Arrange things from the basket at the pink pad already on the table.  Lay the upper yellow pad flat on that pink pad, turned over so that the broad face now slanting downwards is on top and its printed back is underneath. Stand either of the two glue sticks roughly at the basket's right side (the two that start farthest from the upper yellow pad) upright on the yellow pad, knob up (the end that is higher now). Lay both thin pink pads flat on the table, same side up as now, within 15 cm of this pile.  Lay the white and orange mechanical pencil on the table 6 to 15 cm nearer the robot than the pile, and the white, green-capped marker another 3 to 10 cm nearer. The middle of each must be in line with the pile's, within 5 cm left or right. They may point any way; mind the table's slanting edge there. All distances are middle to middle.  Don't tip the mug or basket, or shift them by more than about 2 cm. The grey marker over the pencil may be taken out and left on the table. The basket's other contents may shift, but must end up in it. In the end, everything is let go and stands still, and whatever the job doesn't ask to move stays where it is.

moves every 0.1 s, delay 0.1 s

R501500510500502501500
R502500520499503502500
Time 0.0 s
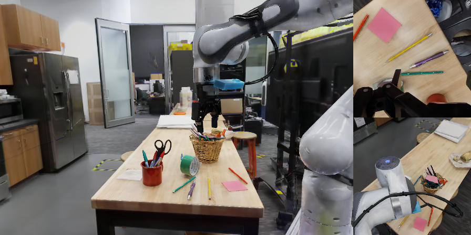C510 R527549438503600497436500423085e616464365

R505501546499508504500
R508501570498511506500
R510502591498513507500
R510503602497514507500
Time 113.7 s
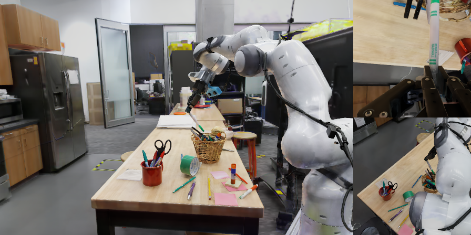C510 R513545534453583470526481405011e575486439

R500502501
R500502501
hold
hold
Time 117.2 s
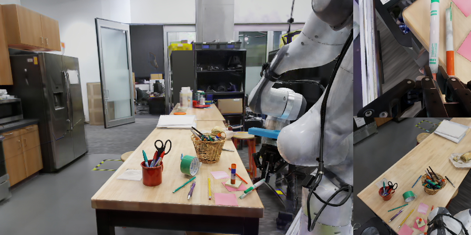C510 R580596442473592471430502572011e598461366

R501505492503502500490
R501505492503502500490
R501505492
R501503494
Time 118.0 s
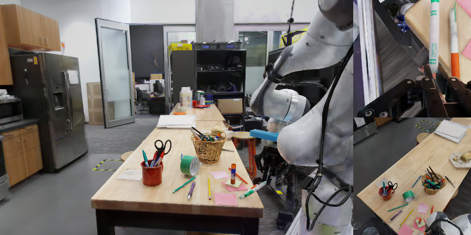C510 R581598439472593475432500573011e599462362

hold
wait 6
R500504502
R500507502
R500513503
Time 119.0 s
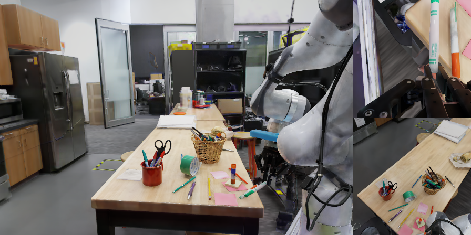C510 R581598439473593475432500574011e599462363

R499518502499499500490
R498519502
R497518501
R496514501
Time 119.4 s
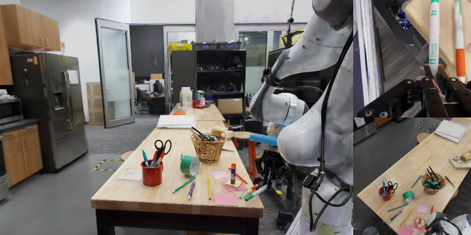C510 R582603440475593474433502574011e599461368

R495509501500498503490
R494504502501498503490
R494501503501498504490
R493500503501499504514
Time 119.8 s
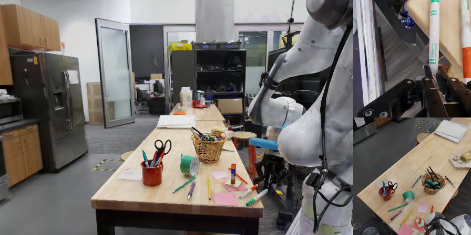C510 R582605439476593473432504573011e598460372

R493499503501499504507
R493500503501499504507
R495500502501499503500
R497500501
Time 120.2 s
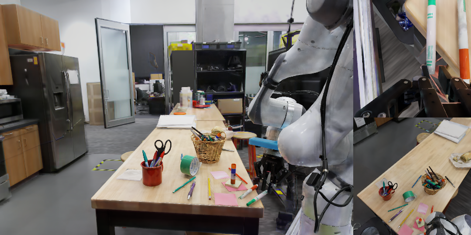C510 R581605440474593474432501573017e598460373

hold
hold
hold
hold
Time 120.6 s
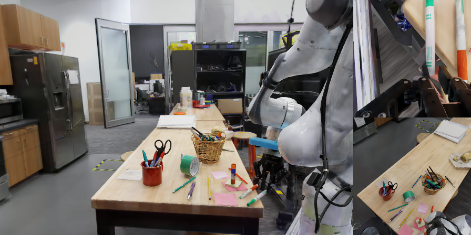C510 R581605440473593474431500573017e598460373

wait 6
R500500500500500500507
R500500500500500500507
hold
hold
hold
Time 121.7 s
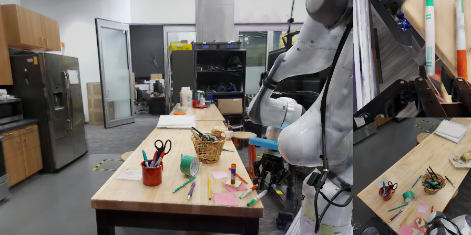C510 R581605440473593474431500573024e598460373

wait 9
R501499500500500500510
R501497501500500500510
R502492502500500500508
R504487503
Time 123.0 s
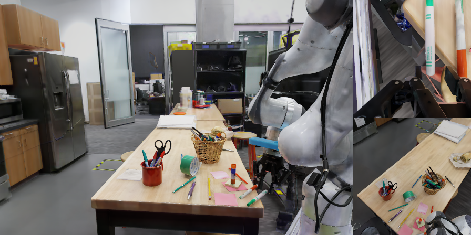C510 R581605440473593474431500573034e598460373

R505476504
R506466503
R505450503499500499526
R503439503499501498526
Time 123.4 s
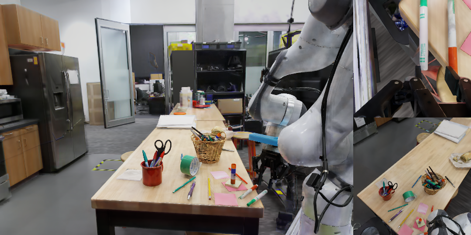C510 R580599443472592474430499572038e599461368

R501431503499501498522
R499428502499501497514
R501439499499502496505
R503452497498502496500
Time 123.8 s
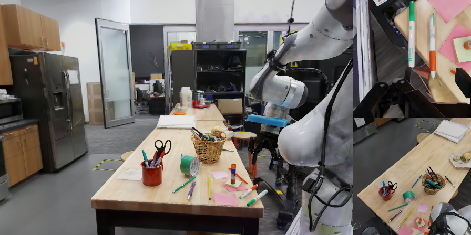C510 R577580447470592475430496572060e601464357

R506472494498502495500e492507480
R508486492497501495500e491504489
R509494492497501495500
R509496492496502495500
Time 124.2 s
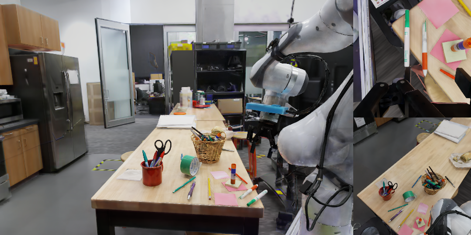C510 R577574447470592476430496571060e601466352

R509496492497502496500
R509496492497502496500
R508496494498501496500
R506497496499501497500
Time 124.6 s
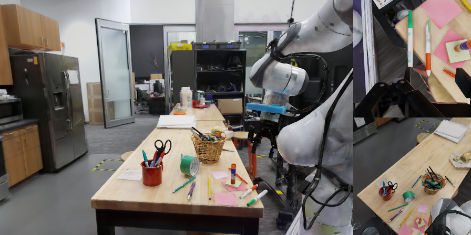C510 R578574446471592475431499572060e600466352

R503498498
hold
hold
hold
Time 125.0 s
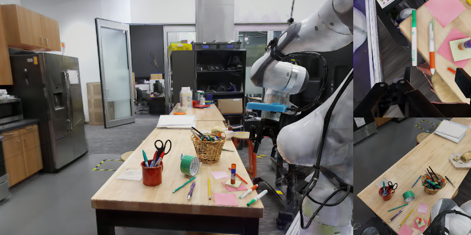C510 R579573445473593474432501573060e599466351

hold
hold
hold
hold
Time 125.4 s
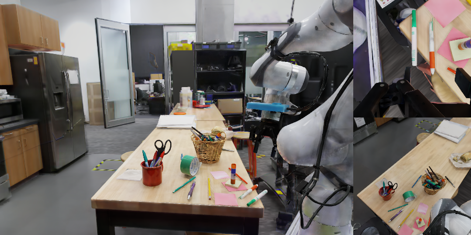C510 R579573445473593474432501573060e599466351

hold
hold
hold
hold
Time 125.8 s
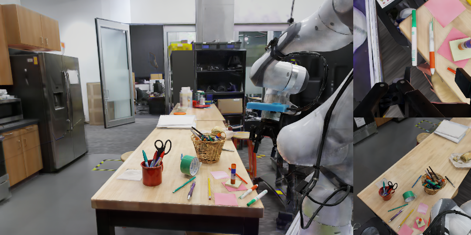C510 R579573445473593474432501573060e599466351

hold
hold
hold
hold
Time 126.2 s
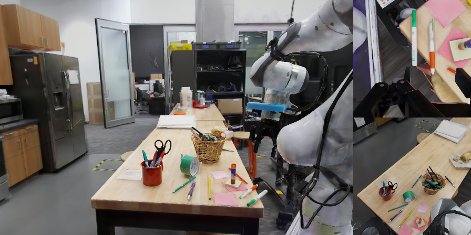C510 R579573445473593474432501573060e599466351

done
